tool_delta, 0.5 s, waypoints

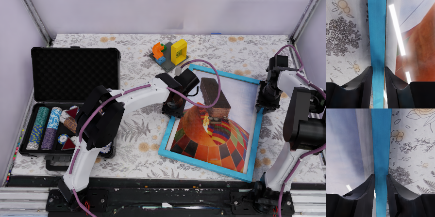R 362 899 526, 8 96 25, 95 0 -31, 20. L 21 897 503, 8 94 32, 95 3 -32, 19. Camera 929, -2 86 51, 100 2 0

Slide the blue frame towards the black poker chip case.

R513454485509517474480 L444494463508510472481
